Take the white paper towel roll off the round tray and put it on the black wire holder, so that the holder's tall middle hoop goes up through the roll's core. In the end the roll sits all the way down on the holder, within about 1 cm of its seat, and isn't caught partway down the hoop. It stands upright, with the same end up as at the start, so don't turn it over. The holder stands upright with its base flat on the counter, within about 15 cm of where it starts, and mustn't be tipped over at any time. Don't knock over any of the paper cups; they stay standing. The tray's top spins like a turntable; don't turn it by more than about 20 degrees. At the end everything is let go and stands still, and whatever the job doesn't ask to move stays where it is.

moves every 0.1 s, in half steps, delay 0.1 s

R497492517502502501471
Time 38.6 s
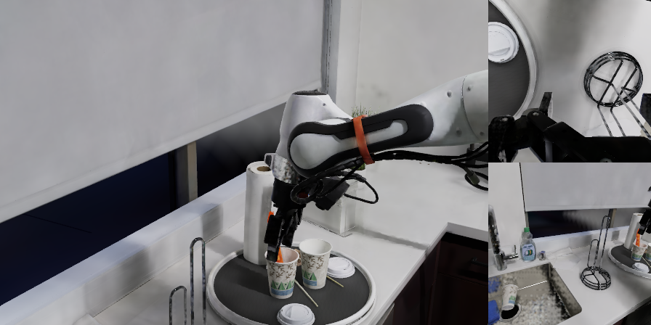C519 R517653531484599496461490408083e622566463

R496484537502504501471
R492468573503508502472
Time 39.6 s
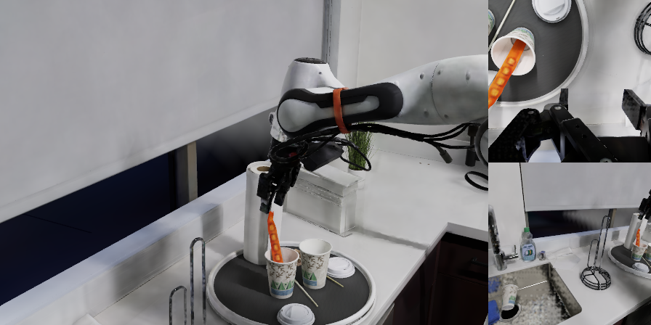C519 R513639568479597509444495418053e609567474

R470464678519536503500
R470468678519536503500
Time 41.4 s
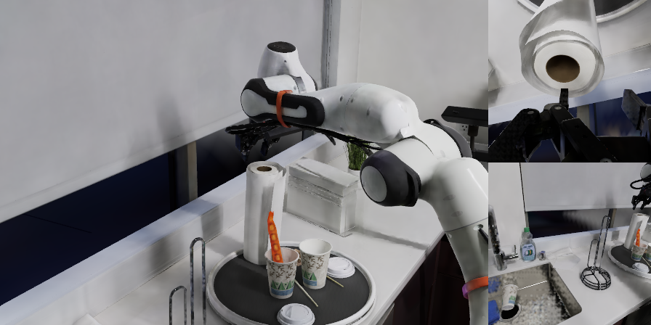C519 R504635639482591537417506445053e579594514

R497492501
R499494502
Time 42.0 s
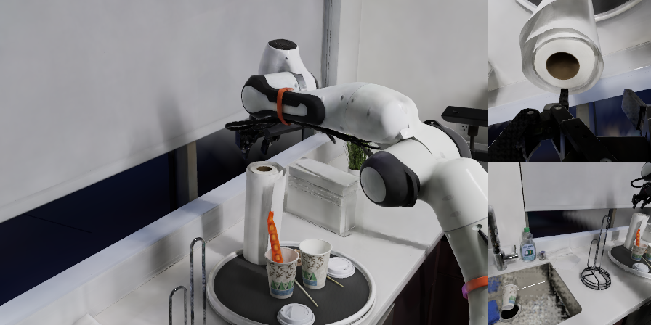C519 R504634639481591536416504445054e579595514

hold
hold
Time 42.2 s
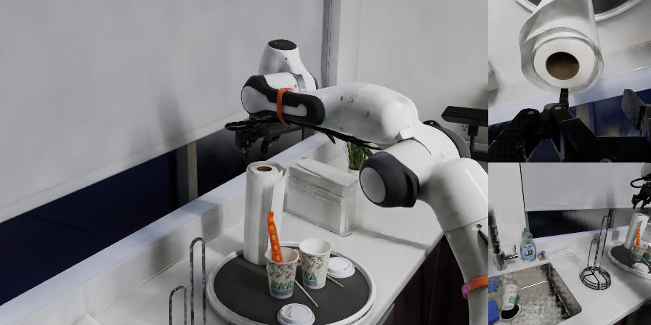C519 R504634639481591536416504445054e578595515

hold
R500504500
R502510501
R503514502
R503518504
R503522504
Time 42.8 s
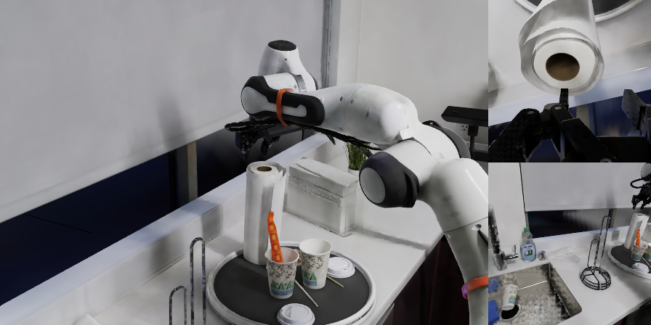C519 R504635639481591536416504445054e578595515

R503520504502500501500
R501522503
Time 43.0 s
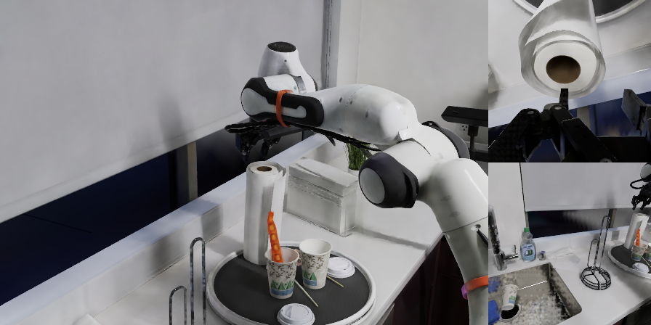C519 R504636639482592535416504445054e578596515

R501522503
R502520501504500505500
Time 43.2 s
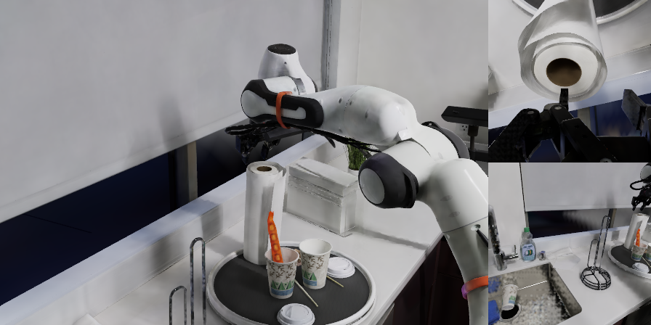C519 R504637640482592535416504445054e578596515

R500520500
R502520497
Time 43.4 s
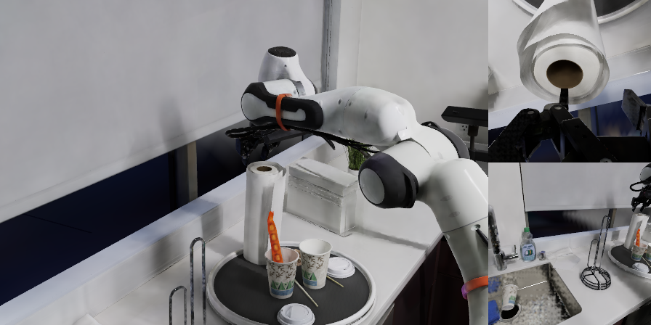C519 R504639640481591536416504446054e578596515

R502516492
R503514490
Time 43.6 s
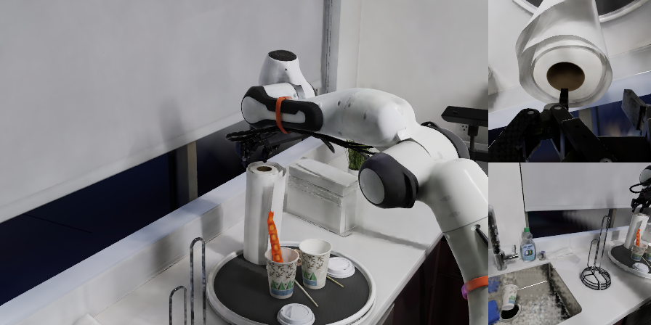C519 R504641641481591536416504446054e578596515

R502514488
R502512488
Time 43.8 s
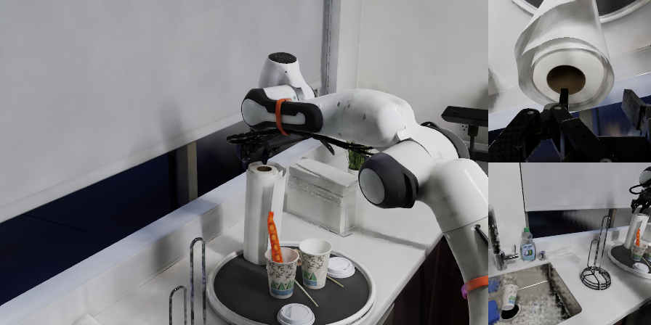C519 R504642641481591537416504446054e578596515

R502514488
R502514485
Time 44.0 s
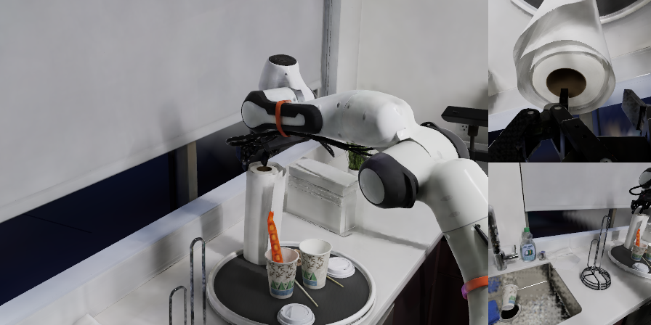C519 R504643642481591537416504446054e578596515

R502512485
R502514485
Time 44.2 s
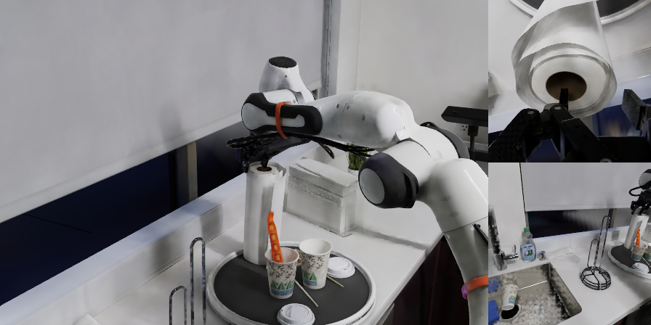C519 R504644642481591537416504446054e578596515

R503514486
R503512486
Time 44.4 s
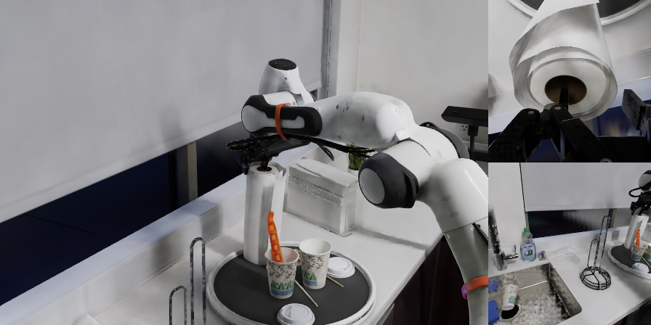C519 R504646642481591537416504446054e578596515

R502512485
R502510485
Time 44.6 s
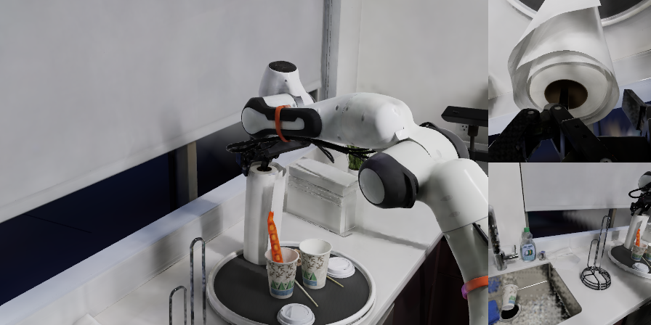C519 R504647642481591537416504446054e578596515

R502508485
R502506485
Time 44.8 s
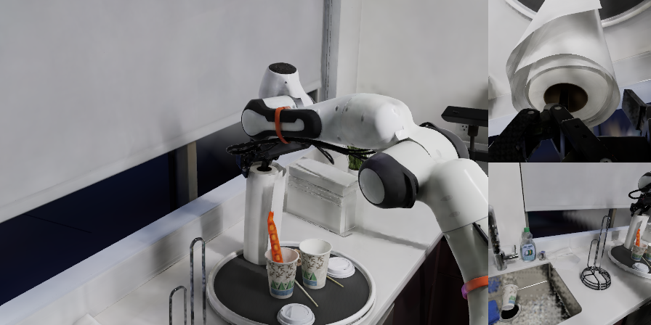C519 R504648642481591536416504446054e578596515

R502502485502498501460
R502500485502498501460
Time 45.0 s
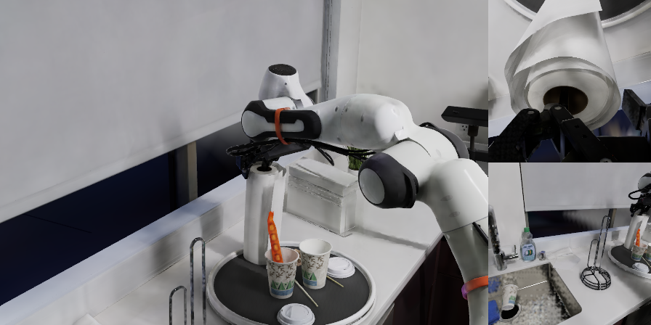C519 R504649642481591536416504446054e578596515

R502498485502498501460
R502498485502498501462
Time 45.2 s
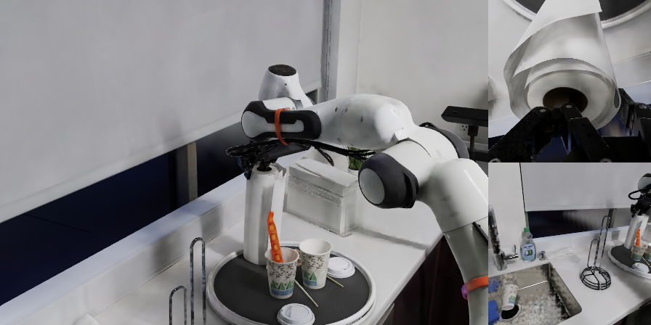C519 R504649642481591536416504446038e578596515

R503498486502498501476
R504500484502498501483
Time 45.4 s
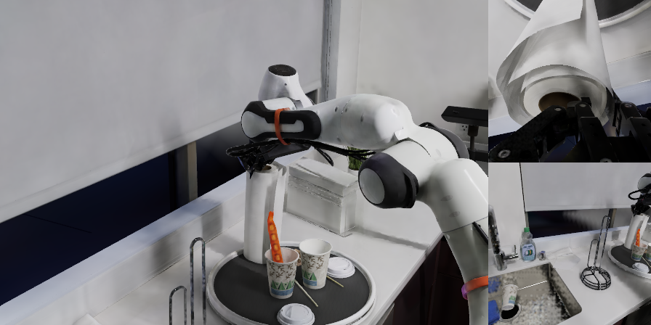C519 R504649642480591537416504446017e578596515

R509502484500500500483
R509506487499500497483
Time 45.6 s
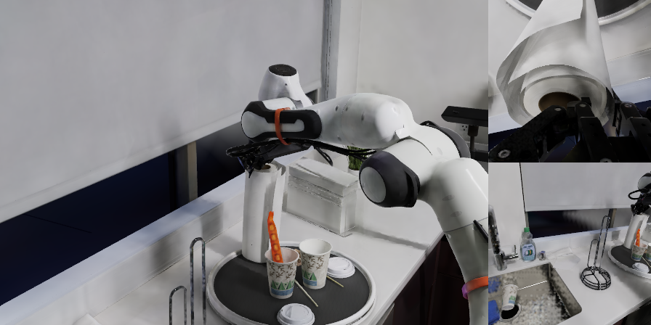C519 R503648641479590538416503446017e578594514

R510508494
R506506501
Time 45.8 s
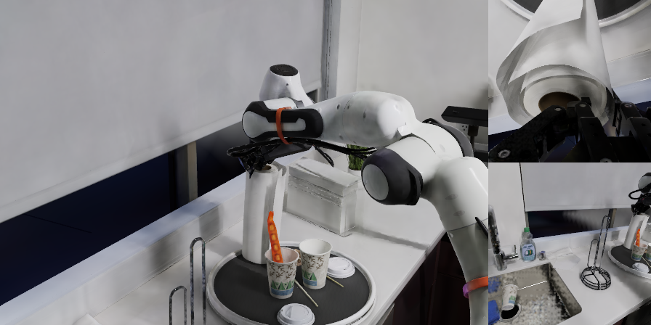C519 R504648640479590537416503446017e579593513

R503504506
R502502508
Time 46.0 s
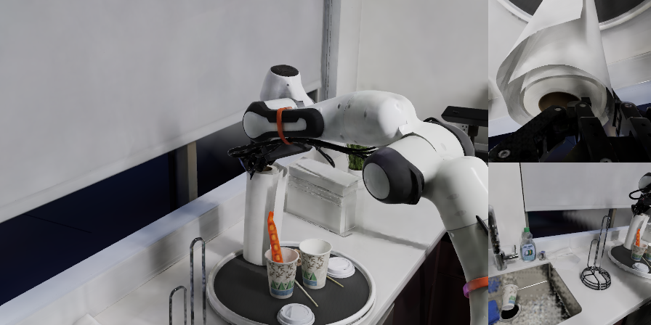C519 R504649639480591537416503446017e579593512

R502500508
R501500507
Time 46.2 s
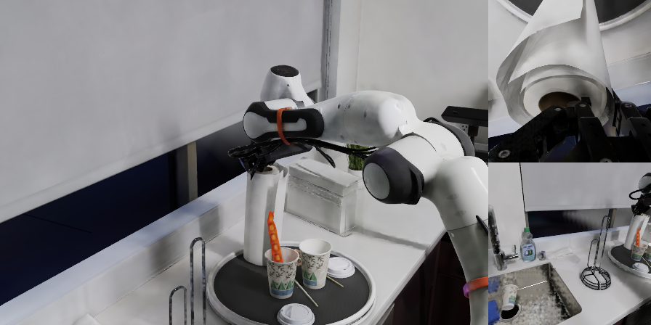C519 R505649639480591537416503446017e579593512

R499500506
R499502506
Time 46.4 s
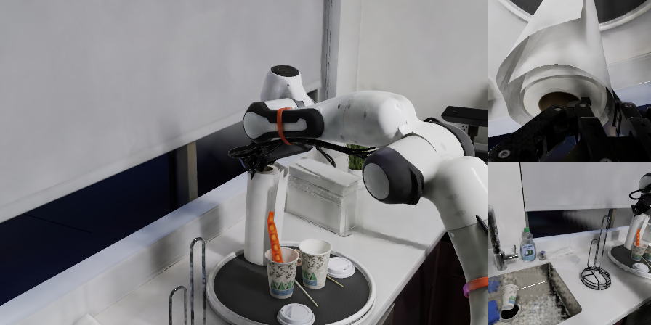C519 R505649639480591537416503446017e579593512

R497502505
R499502506
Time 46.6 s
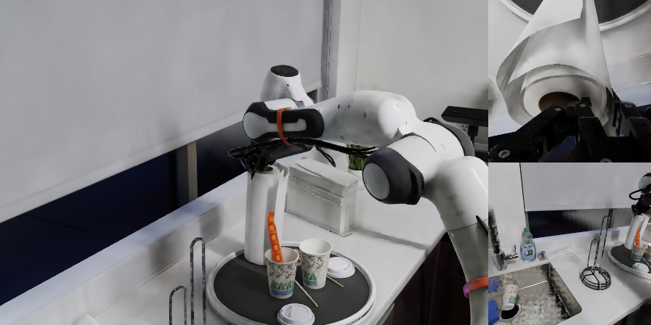C519 R505649639480591537416504446017e579593512

R497502505
R497502505
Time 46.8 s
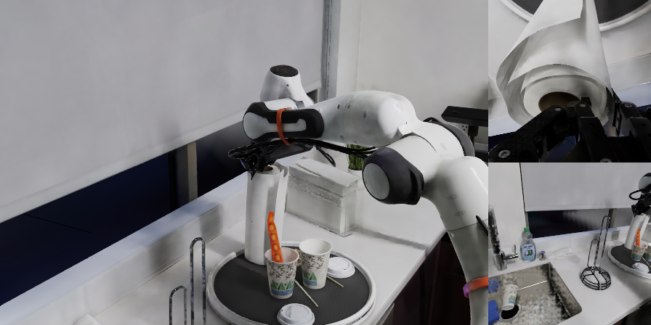C519 R505649639480591537416504445017e579593512

R497502505
R497500505
R497500505
R498498503
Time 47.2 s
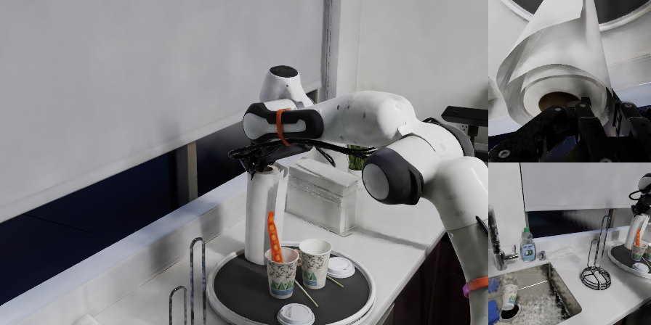C519 R505649639481591537416505445017e579593512

hold
hold
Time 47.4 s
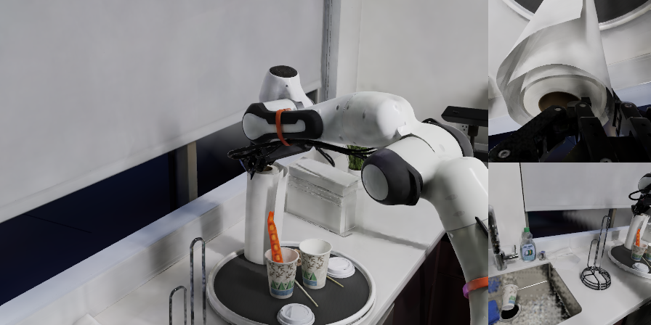C519 R504649640481591537416505445017e579593512

hold
hold
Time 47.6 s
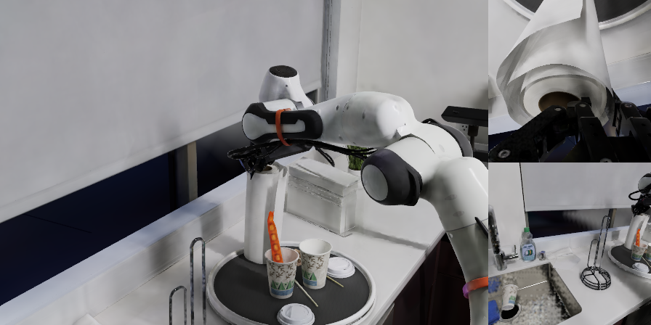C519 R504649640481591538416505445017e579593513

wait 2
R501490498
R501480498
R504458497
R506440494
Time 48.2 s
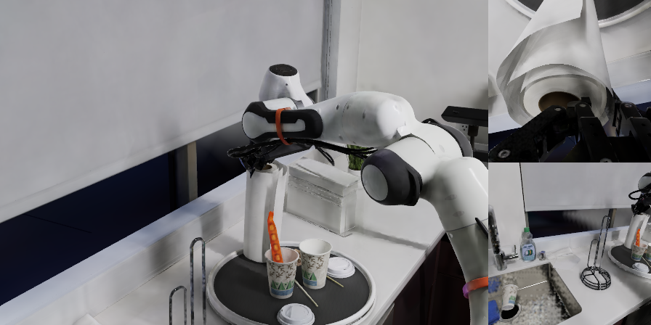C519 R504648640480590538416505446017e579593513

R510410490499500502490
R515388485
